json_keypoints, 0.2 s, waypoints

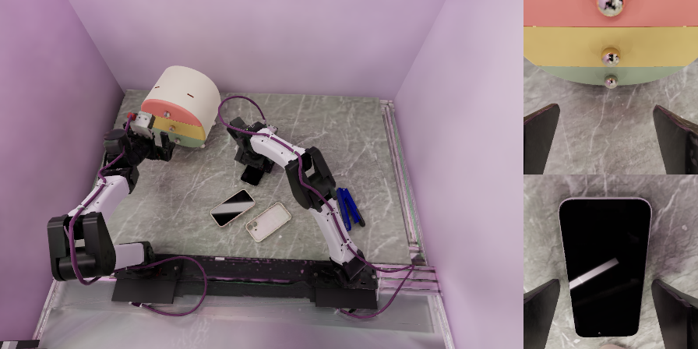R 381 -14 21, 35 -16 -92, -38 -92 1, 89. L 384 305 162, 91 -24 -35, -26 -97 0, 89. Camera -162 -49 974, 47 1 -88, 4 -100 1
{"right": {"points": [338.9, 4.7, 132.1, 401.5, 36.4, 20.5, 360.0, -64.6, 22.0]}, "left": {"points": [275.0, 334.0, 203.6, 369.5, 252.1, 161.6, 397.8, 357.8, 161.8]}}

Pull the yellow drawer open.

{"right": {"points": [339.7, 4.1, 132.1, 401.9, 36.6, 20.4, 360.4, -65.0, 21.6]}, "left": {"points": [271.4, 333.3, 197.0, 364.1, 251.2, 151.5, 392.6, 357.2, 150.8]}}
